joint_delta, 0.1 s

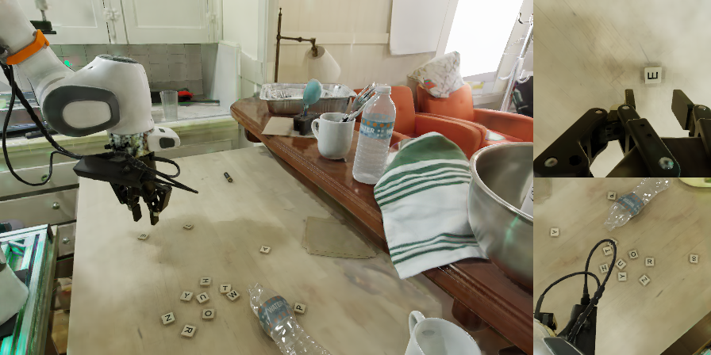R joints 14 -17 -2 -172 1 155 -38, 305 68 51, 0 2 -100, -75 66 1, 41. Camera 280 -588 474, 40 79 -46, 90 -43 3

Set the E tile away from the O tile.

R499559502502471554475499
